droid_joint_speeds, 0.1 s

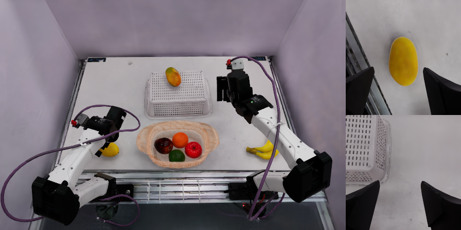R joints 23 74 65 -25 20 8, 366 -207 230, 85 -1 -52, 4 -100 9, 65. L joints -18 63 49 -71 -44 -82, 188 342 128, 28 64 -71, 91 -40 0, 80. Camera -172 19 959, 50 1 -86, -1 -100 -2

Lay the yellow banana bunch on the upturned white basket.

[-0.22, -0.43, -0.42, 0.00, -0.04, -0.12, 0.23, 0.00, 0.00, 0.00, 0.00, 0.00, 0.00, 0.05]
